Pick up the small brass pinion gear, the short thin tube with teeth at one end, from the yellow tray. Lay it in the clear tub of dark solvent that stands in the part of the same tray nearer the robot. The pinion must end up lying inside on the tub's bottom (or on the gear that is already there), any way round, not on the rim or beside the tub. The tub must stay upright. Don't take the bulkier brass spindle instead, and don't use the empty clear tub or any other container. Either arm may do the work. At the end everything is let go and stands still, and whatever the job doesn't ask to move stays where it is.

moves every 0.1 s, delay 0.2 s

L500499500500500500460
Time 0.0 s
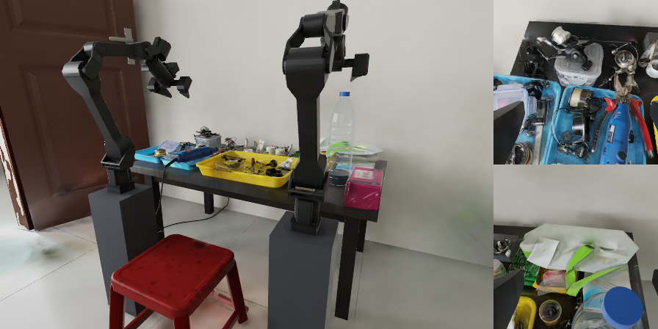C516 R576494480536551578591499459087 L433509544530564571592501460086

L499498500500500500460
L500498500500500500460
L500498500500500500476
hold
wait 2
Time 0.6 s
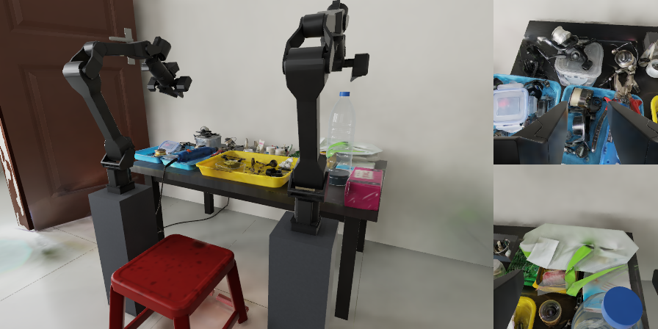C516 R576494480536551578591499459087 L433509544530565570592501460027

L503500501
L513504503497501499500
L529509506493503499500
L543515507490504499500
L556521506487505500500
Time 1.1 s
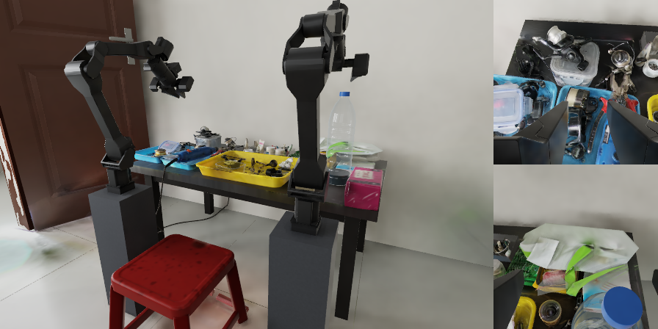C516 R576494480536551578591499459087 L437510545531566568591499459026

L567528501485505502500
L576534495485505503500
L581542486485505505500
L582547476486505507500
L580551466487505508500
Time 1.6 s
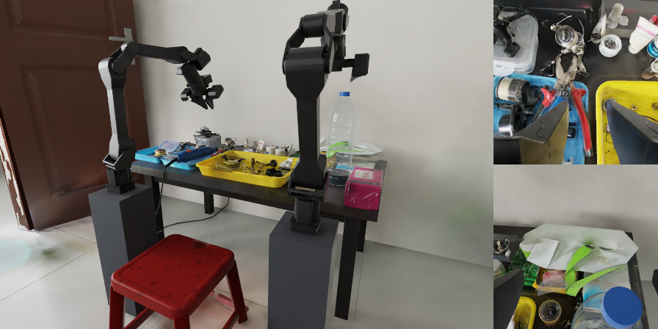C516 R576494480536551578591499459087 L468523544533581548588493452026

L574553459489504509500
L565553455491504509500
L553548455494503509500
L541542459496503508500
L529531467498502506500
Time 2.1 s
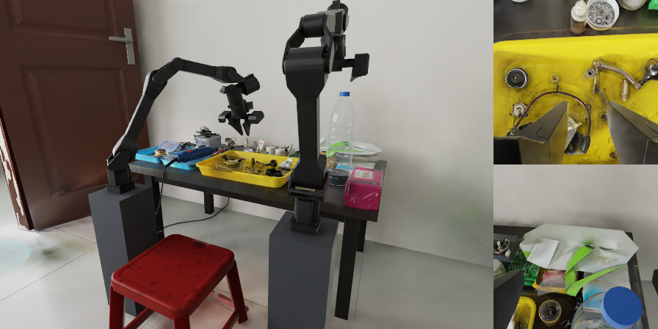C516 R576494480536551578591499459087 L501547526523592531585497447026

L516519480499501503500
L505508492
hold
hold
hold
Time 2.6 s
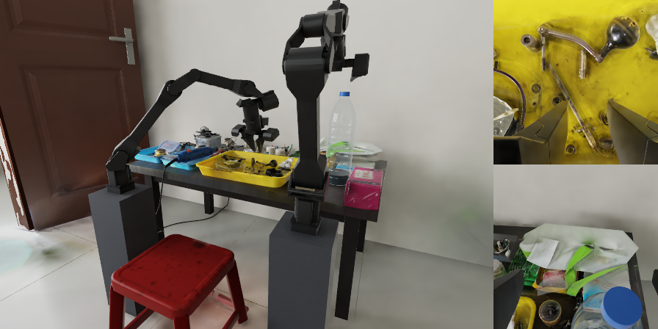C516 R576494480536551578591499459087 L513561511515595527583503444026

hold
L505514505
L511543516500502500500
L511552518
L505531510
L502506502
L501498500
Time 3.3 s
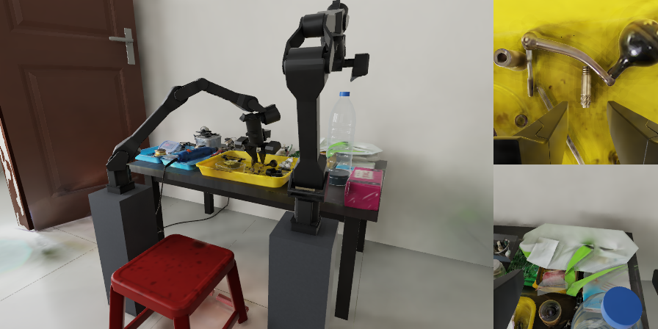C516 R576494480536551578591499459087 L516575516516595527582503443026

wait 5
L501502500
L501503501500501501500
L501504501
L501504502
L501503502
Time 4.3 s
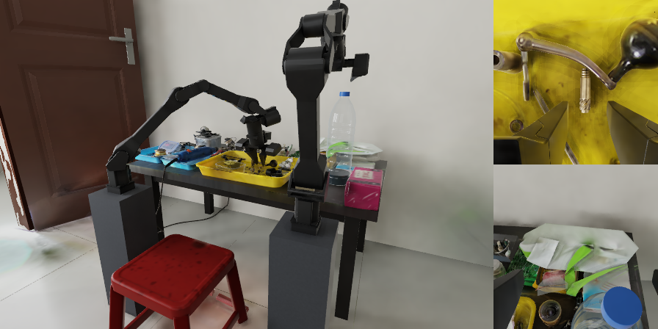C516 R576494480536551578591499459087 L517576516516595527582503442026

L501504502
L501505501
L501505500
L499505500
L500505499
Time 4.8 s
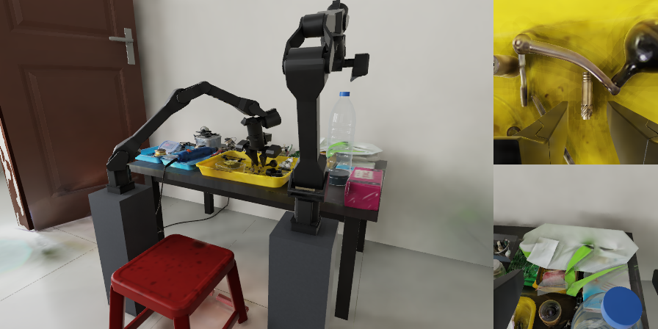C516 R576494480536551578591499459087 L517578517515595527582503442026

L500505500
L499505500
L499505500
L500500500
L500500500
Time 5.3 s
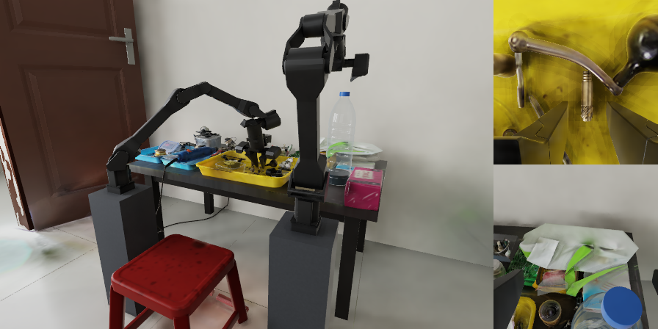C516 R576494480536551578591499459087 L517579517516595527581503442026

hold
hold
hold
L499500501
L500500500500500499474
L501500499500500499474
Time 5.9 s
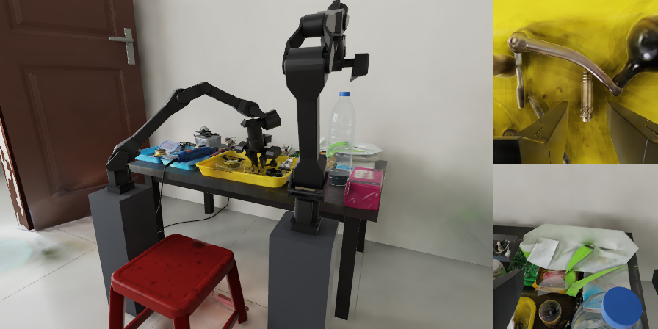C516 R576494480536551578591499459087 L517579517516595527581503442026

L499501500500500500489
L499500500500500500495
L500499500500500500495
L499500500500500500495
hold
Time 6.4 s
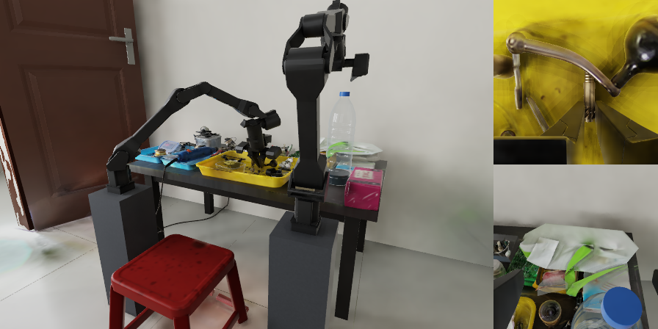C516 R576494480536551578591499459087 L517579517517595526581502442006

hold
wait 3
L498489496
L495478492
L493461488
L492449484
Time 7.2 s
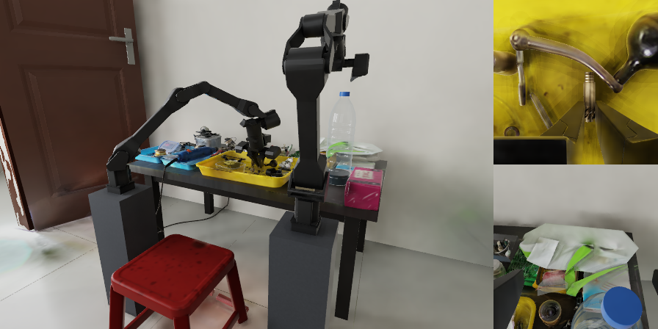C516 R576494480536551578591499459087 L516578516516595526581503442006

L495466489
L498487497
hold
hold
L502497501
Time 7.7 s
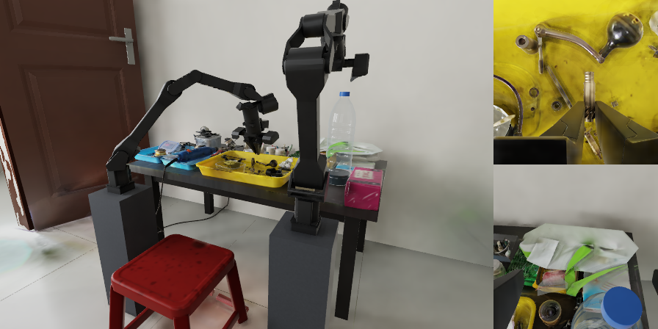C516 R576494480536551578591499459087 L513564512516595527581503442006

hold
hold
hold
hold
hold
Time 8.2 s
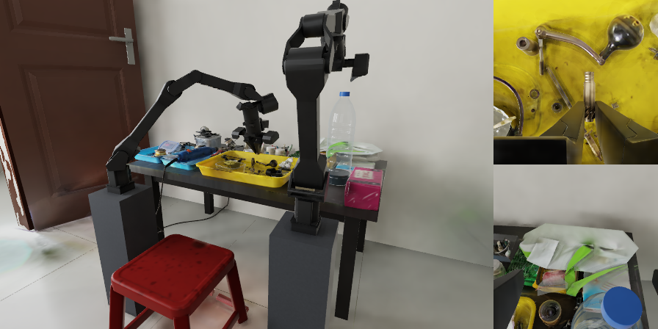C516 R576494480536551578591499459087 L514563512516595527581503442006

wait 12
L492500496498500502495
L475497484493500505495
L455494470488500508495
L443493462484500510495
L445493464485500510495
L461495475489500507495
L483498489496500503495
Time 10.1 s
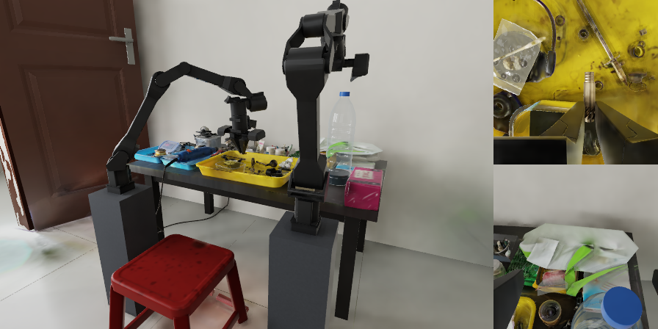C516 R576494480536551578591499459087 L495560501504599511581503442006

L497499497
L500500500
hold
hold
hold
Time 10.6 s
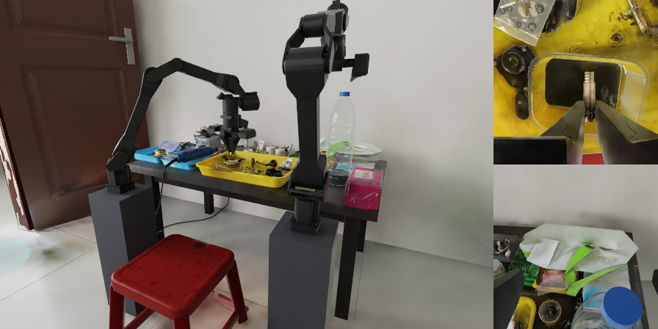C516 R576494480536551578591499459087 L488559497500600505581503441006

L499510499
L494533497
L488551494
L487544494
L493520496
L499504499
hold
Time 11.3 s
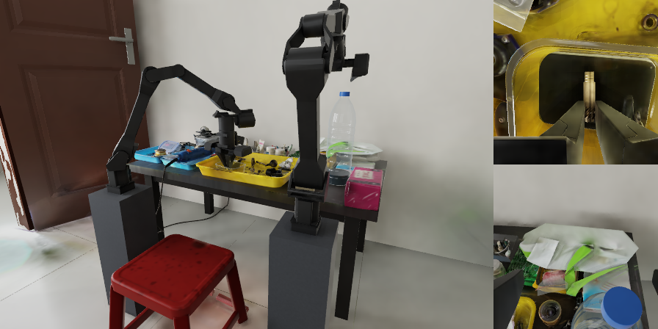C516 R576494480536551578591499459087 L484575495500600505581502442006

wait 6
L500502500
L500503500
L499505500
L499506500
L499506500
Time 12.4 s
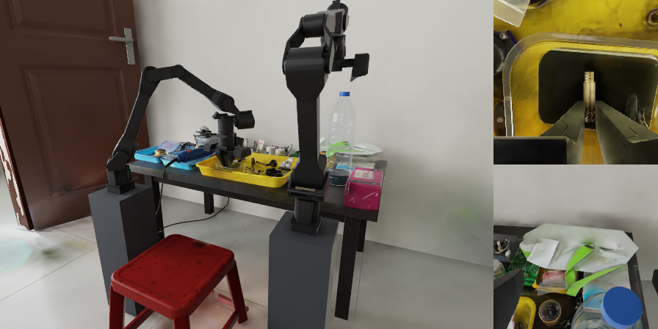C516 R576494480536551578591499459087 L484576495500600505581503442006

L499504500
L500505500
L499505500
L500500500
L500500500
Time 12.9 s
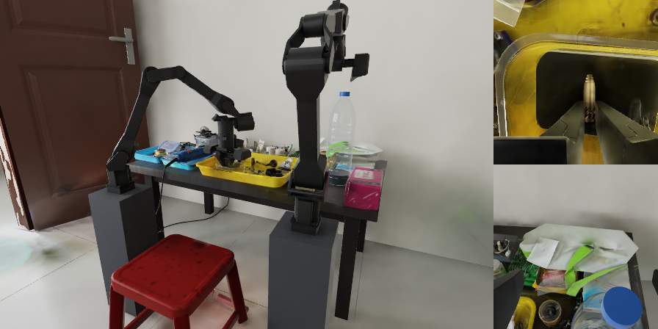C516 R576494480536551578591499459087 L484577495501600505581502442006

hold
hold
hold
L499500499500500500514
L500498500500500499508
L500498500500500500510
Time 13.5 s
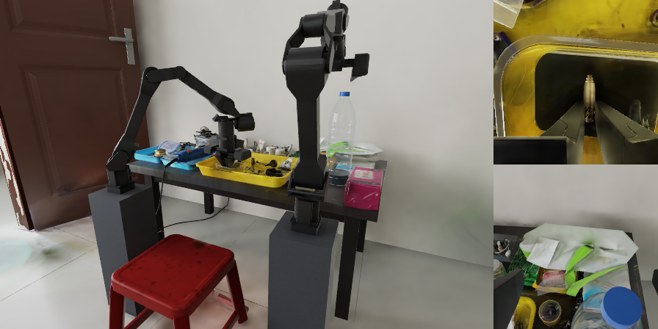C516 R576494480536551578591499459087 L484577495500600505581503441006

L500497500
L500492501
L500487500
L499473499
L499462499
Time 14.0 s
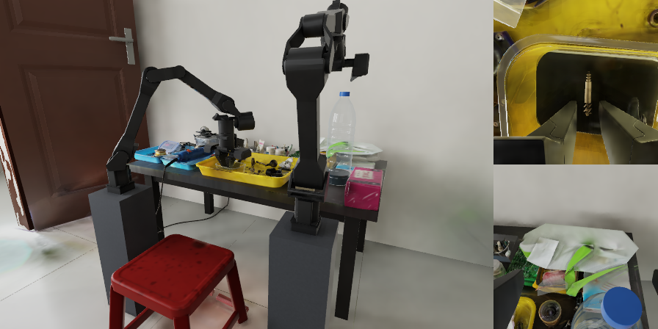C516 R576494480536551578591499459087 L484576495500600505581503442015

L500457499
L499460499
L499469499500500499515
L499477499500500499515
L500488500500500500506
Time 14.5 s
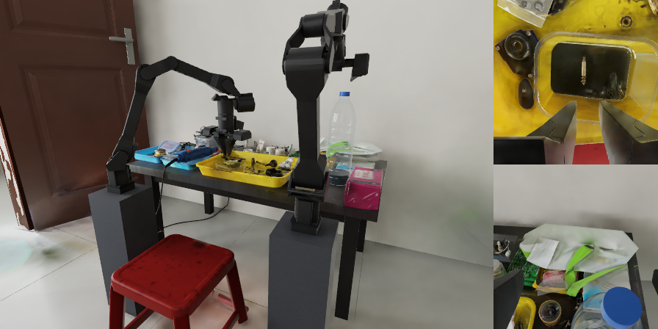C516 R576494480536551578591499459087 L484558495500600505581503441020

L500495500
hold
hold
hold
hold
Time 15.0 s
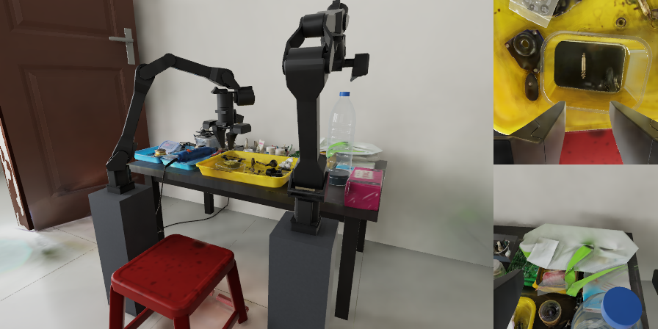C516 R576494480536551578591499459087 L484554495500600505581503441029

hold
hold
hold
hold
hold
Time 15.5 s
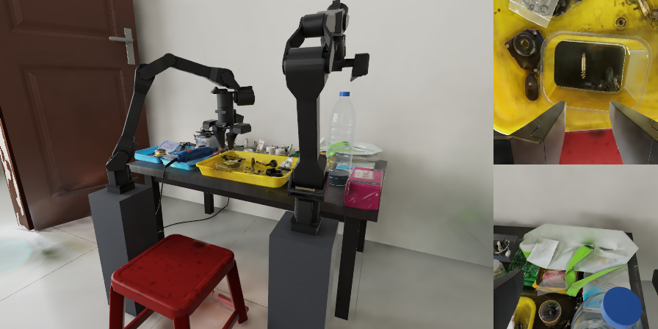C516 R576494480536551578591499459087 L484554495500600505581503441029

hold
hold
hold
hold
hold
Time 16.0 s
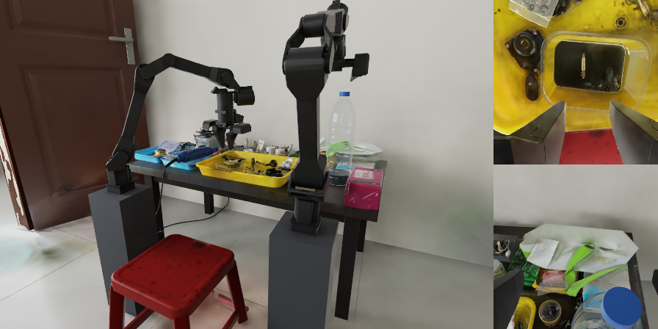C516 R576494480536551578591499459087 L484554495500600505581503441029

done
